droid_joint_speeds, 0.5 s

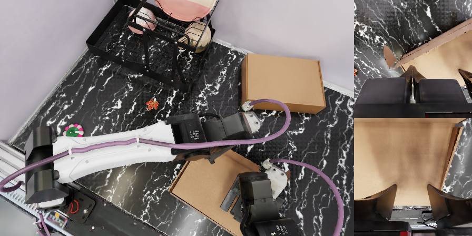R joints 33 77 51 -47 12 35, 218 -179 78, 36 -2 -93, -6 -100 0, 69. L joints -49 116 102 -48 -8 -14, 325 -40 126, 42 -26 -87, -53 -84 -1, 0. Camera 146 -20 750, 31 17 -94, 45 -89 -1

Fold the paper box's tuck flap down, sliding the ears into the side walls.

[0.00, 0.00, 0.00, 0.00, 0.00, 0.00, 0.19, 0.16, 0.05, -0.06, 0.25, 0.38, 0.65, 1.00]
